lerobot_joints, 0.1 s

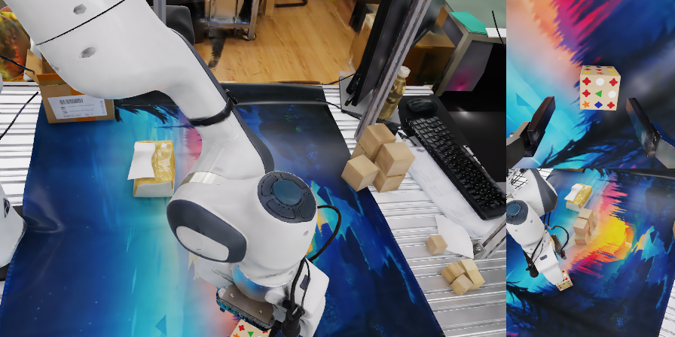R joints -26 15 -2 -132 3 146 -38, 466 -247 98, 0 1 -100, 80 -60 -1, 80. Camera 324 -537 778, 22 66 -72, 98 -17 14
{"j1.pos": -26.0, "j2.pos": 14.6, "j3.pos": -2.1, "j4.pos": -132.0, "j5.pos": 2.6, "j6.pos": 146.5, "j7.pos": -37.8, "grip.pos": 99}

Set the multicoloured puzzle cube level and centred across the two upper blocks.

{"j1.pos": -25.8, "j2.pos": 17.5, "j3.pos": -2.6, "j4.pos": -129.9, "j5.pos": 2.3, "j6.pos": 147.7, "j7.pos": -35.7, "grip.pos": 99}
